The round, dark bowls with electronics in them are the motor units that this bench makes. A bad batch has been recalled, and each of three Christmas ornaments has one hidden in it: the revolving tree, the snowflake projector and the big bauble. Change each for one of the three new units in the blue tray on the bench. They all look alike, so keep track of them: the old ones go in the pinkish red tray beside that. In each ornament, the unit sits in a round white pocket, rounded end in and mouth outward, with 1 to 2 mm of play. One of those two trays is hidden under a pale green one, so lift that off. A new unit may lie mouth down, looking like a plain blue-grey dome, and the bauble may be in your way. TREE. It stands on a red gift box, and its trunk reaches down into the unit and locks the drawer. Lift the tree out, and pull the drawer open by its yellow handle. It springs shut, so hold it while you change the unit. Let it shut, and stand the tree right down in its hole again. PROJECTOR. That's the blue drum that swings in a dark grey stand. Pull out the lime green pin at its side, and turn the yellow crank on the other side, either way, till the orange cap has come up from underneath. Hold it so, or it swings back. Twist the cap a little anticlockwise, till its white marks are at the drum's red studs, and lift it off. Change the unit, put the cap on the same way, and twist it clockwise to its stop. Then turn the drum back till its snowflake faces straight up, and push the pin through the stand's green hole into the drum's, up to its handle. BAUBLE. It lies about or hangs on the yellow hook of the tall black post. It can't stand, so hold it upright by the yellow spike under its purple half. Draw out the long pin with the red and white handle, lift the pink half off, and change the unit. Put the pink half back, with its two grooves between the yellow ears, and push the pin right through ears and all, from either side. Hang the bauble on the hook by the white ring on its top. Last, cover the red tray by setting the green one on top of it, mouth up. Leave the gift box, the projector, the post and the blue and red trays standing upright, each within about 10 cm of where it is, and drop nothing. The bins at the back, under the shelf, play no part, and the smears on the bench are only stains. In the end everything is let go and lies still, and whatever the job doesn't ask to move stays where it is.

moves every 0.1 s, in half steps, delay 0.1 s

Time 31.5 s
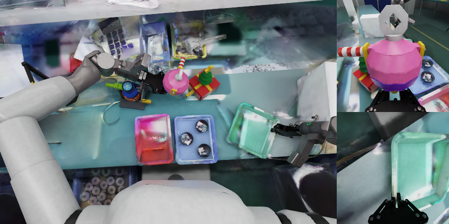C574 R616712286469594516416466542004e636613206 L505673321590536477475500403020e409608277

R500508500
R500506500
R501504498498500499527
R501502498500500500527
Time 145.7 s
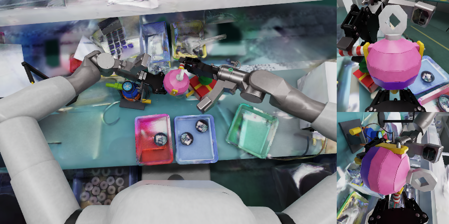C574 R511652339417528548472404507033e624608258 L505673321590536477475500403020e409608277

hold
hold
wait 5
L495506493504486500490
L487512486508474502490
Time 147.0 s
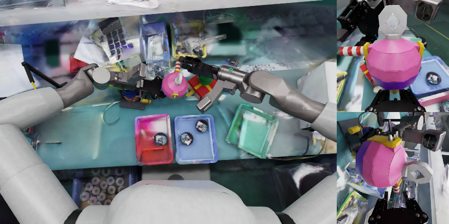C574 R511651339417527549472404507036e624608258 L502676319592538496493506400020e400605269

L481508482504484500490e460512458
L482506483503486499490
L481508482504486500490
L474512480504484500490
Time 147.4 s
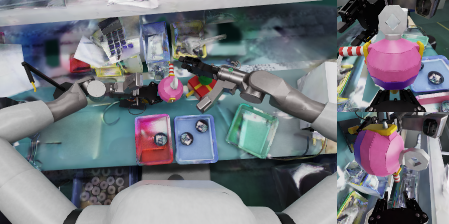C574 R511651339417527549472404507036e624608258 L498677316592538508505509401020e392606261

L474510480504482500490
L483506485503488502490e475514463
L483506485502490501490e477516464
L479504488504488498490
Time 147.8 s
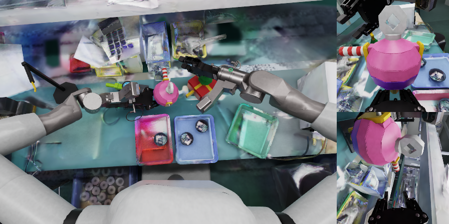C574 R511651339417527549472404507036e624608258 L494679314590539519515513402020e387607254

L475510483504486500490
L473510482504486500490
L476510481503486499490
L475510483503486499490
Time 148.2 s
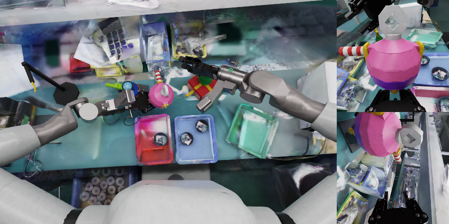C574 R511651339417527549472404507036e624608258 L490680312588538529524516404020e383608247

L476508481502488501490
L475508483502488501490
L475508483504486500490e485512454
L473508482504486500490e487512455
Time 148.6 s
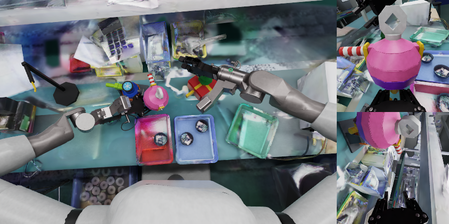C574 R511651339417527549472404507036e624608258 L484681310584537540535519408020e380609240

L481506484501490498490
L482506487500492500490
L478506487502490501490
L473508487504488500490
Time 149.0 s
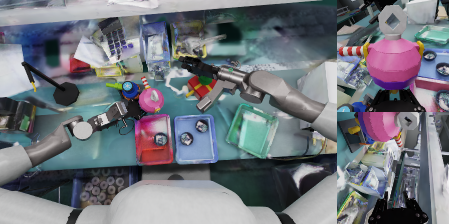C574 R511651339417527549472404507036e624608258 L479682308580536547542521412020e378610233

L472508484503488499490
L473508482501488498490
L479506485503490499490
L479506485502490501490
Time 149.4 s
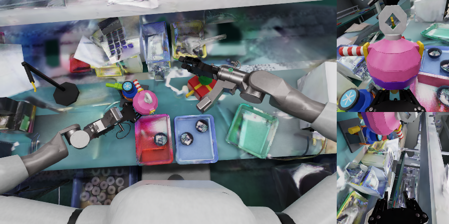C574 R511651339417527549472404507036e624608258 L473683307576535555550523417020e377609227

L477504484503488499490
L474504485503488499490
L475506483501488498490
L474504485501488498490
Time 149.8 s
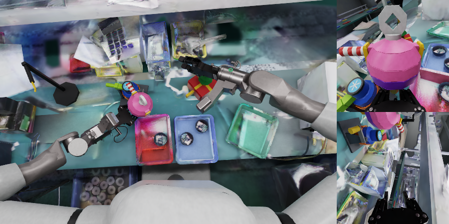C574 R511651339417527549472404507036e624608258 L468684305570533563557525422020e377609222

L476506486502490501490
L475504488503490499490
L475504488501488498490
L474506485501488498490
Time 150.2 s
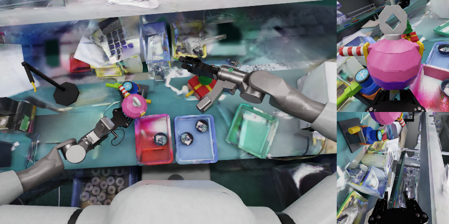C574 R511651339417527549472404507036e624608258 L462684304565532569564526428020e376608218

L474504485501490498490
L474504485501490498490
L475502488503488499490
L485502489500492500490
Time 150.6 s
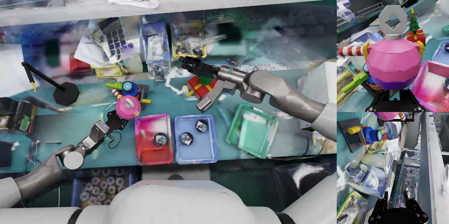C574 R511651339417527549472404507036e624608258 L456685302559531575570527434020e376608214

L485502489501494498490
L478502490501490498490
L472506488501488498490
L473504487501490498490
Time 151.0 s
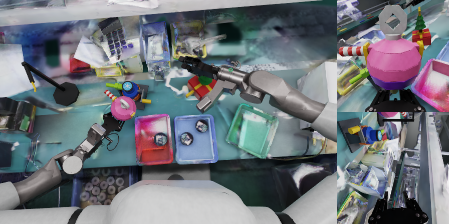C574 R511651339417527549472404507036e624608258 L452685301553529579575527440020e376607212

L475504488501490498490
L472504488503488499490e499492502
L483504490500494500490e499492506
L485506489498494499490
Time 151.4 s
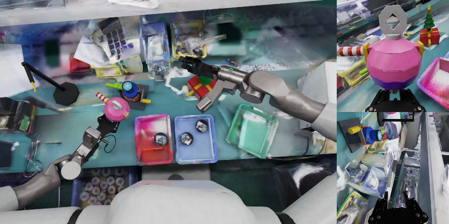C574 R511651339417527549472404507036e624608258 L446685300547527584580527447020e376606211

L478504490501490498490
L474502489502490497490
L475504488501490498490
L471504490501488498490
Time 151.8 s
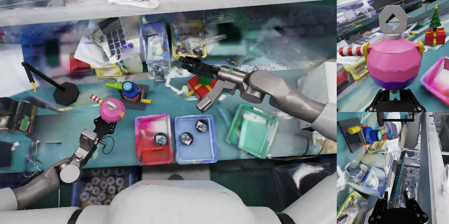C574 R511651339417527549472404507036e624608258 L441686299541526587584526453020e376605211

L474504489501490498490
L482504492500494500490
L482502492501494498490
L475500492502490497490
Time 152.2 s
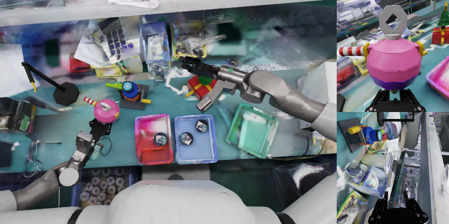C574 R511651339417527549472404507036e624608258 L436686299535525590588525459020e376605211

L471504490501488498490
L474502489501490498490
L476502490501490498490
L473502491501490498490
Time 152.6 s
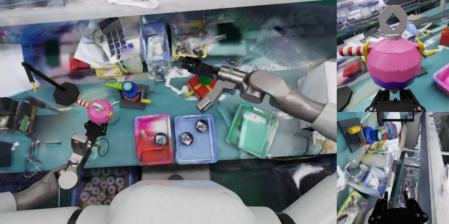C574 R511651339417527549472404507036e624608258 L430686298527523593592524468020e376605211

L485502494
L482502494501494498490
L475500495502490497490
L472502493500488496490
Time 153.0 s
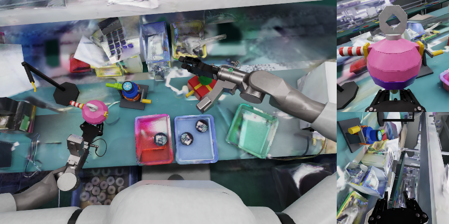C574 R511651339417527549472404507036e624608258 L425686297521521595594522474020e376605211

L475502492500488496490
L475502492502490497490
L476502493501490498490
L475502495501490498490
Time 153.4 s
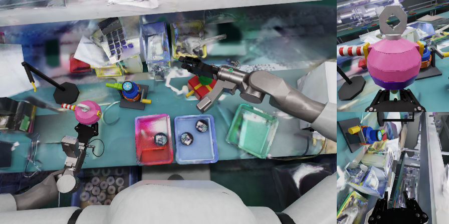C574 R511651339417527549472404507036e624608258 L419686297513520597596520483020e376605211

L474502497500490496490
L474502497500490496490
L474500497502488497490
L474500497502488497490
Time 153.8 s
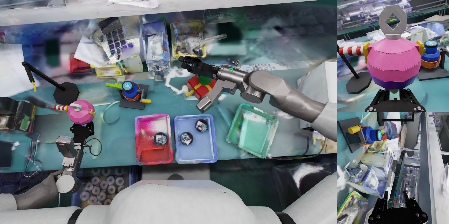C574 R511651339417527549472404507036e624608258 L412685297505519598598517492020e376605211

L480502495502492497490
L477500496502490497490
L476500498500490496490
L475500499501490494490
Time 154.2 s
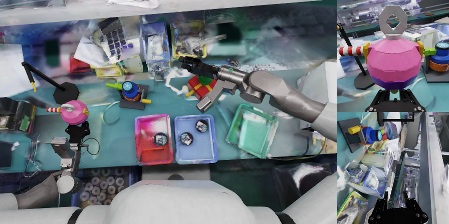C574 R511651339417527549472404507036e624608258 L407685297497517598599514501020e376606212

L474496501503488495490
L473496503504488498490
L485498503502492497490
L483498502502492497490
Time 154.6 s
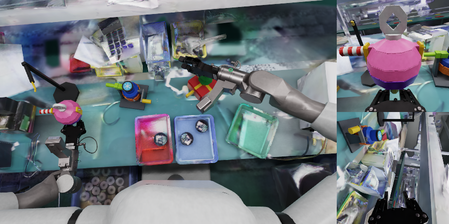C574 R511651339417527549472404507036e624608258 L401685297489516598599511509020e376606213

L479496504503490495490
L475496507503488495490
L474494508505488496490
L477494508505488496490
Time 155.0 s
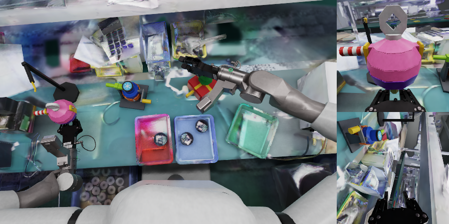C574 R511651339417527549472404507036e624608258 L396685298480515597598507519020e376607214

L480496511503490495490
L482496515503492495490
L484494516504492498490
L486494515504492498490
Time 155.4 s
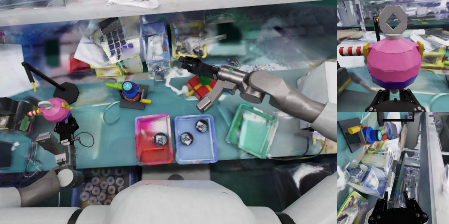C574 R511651339417527549472404507036e624608258 L391684299473515595596503527020e376608215

L487494514504494498490
L489494512504496498490
L490496510501496498490
L495498513
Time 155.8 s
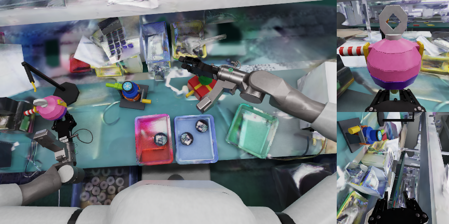C574 R511651339417527549472404507036e624608258 L387684302467514593594500533020e376609216

L499496513
L497496512
L496496511
L497498510
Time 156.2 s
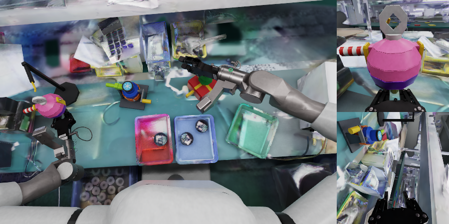C574 R511651339417527549472404507036e624608258 L386684304467515593594499534020e376609217

L498498508
L498498508
L499496509
L499496509
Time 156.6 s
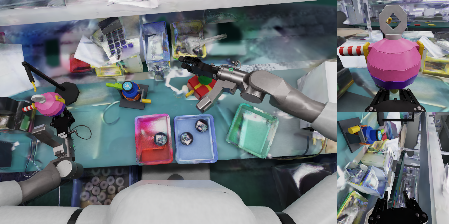C574 R511651339417527549472404507036e624608258 L385684305466514593594499534020e376609217

L498498508
L497498510
L498498511
L499496509
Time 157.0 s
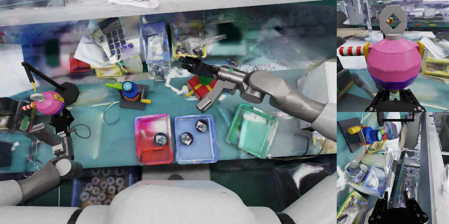C574 R511651339417527549472404507036e624608258 L384684307466514593594500534020e376609217

L499498509
L498498508
L500498507
L501498505
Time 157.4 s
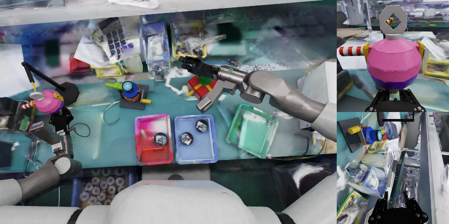C574 R511651339417527549472404507036e624608258 L383684308466514593594500534020e376609217

L502498504
L503498502
L503498502
L503498502
hold
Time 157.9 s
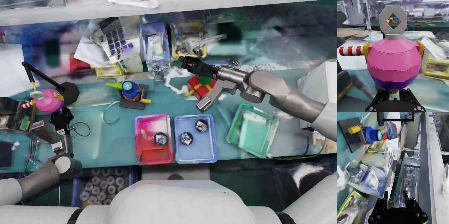C574 R511651339417527549472404507036e624608258 L383684308467514593594500534020e376609217

hold
hold
hold
L497500501
L495500504
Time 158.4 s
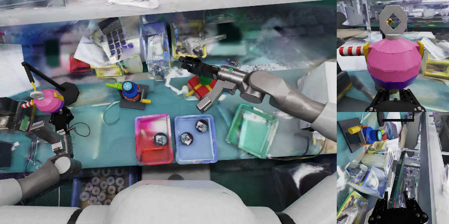C574 R511651339417527549472404507036e624608258 L384684309467514593594500533020e376609217

L491500504501502498490
L494500503
L491500504
L493500505
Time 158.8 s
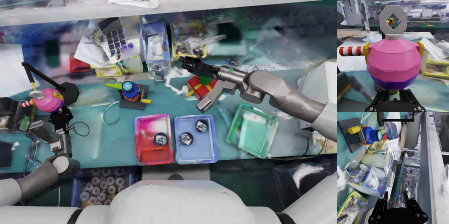C574 R511651339417527549472404507036e624608258 L383684309469514594595499532020e376609217

L496498507
L496498507
L496500507
L495500509
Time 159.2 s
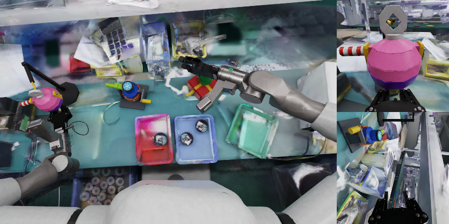C574 R511651339417527549472404507036e624608258 L382684310468514594595499532020e376609217

L496500507
L497500505
L497502505
L496502507
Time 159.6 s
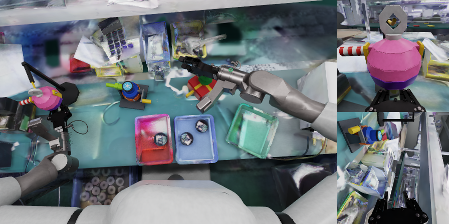C574 R511651339417527549472404507036e624608258 L381684312468514594595499532020e376609217

L496502507
L496502507
L496502507
L496500507
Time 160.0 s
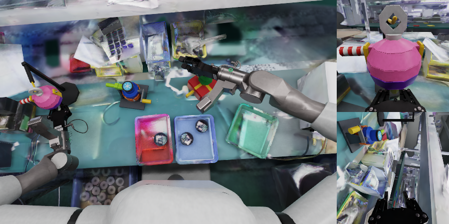C574 R511651339417527549472404507036e624608258 L380685313469514594595499532020e376609218

L494500506
L494502506
L496502507
L496502507
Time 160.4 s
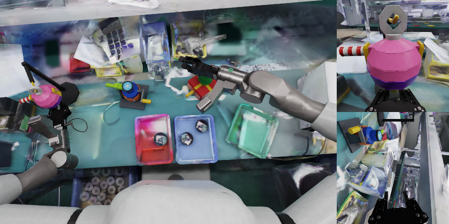C574 R511651339417527549472404507036e624608258 L379685314469514594595499532020e376610219

L495500509
L495500509
L495500509
L497500505
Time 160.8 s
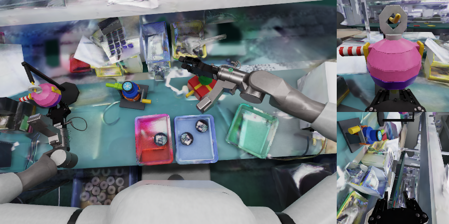C574 R511651339417527549472404507036e624608258 L379685315468514594595499532020e376610220

L499502502
L500506500
L500508500
L499510497
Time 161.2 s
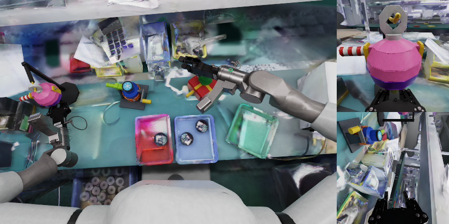C574 R511651339417527549472404507036e624608258 L379685316469513594595499532020e377610220

L499510497
L499510497
L498508496
L499506495
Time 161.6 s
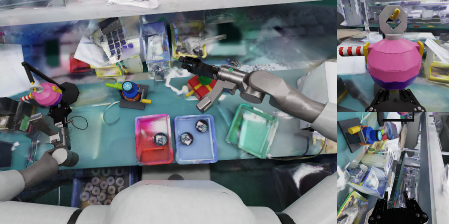C574 R511651339417527549472404507036e624608258 L379686317469513594595499532020e377611222

L499506495
L499506495
L499506495
L499504495
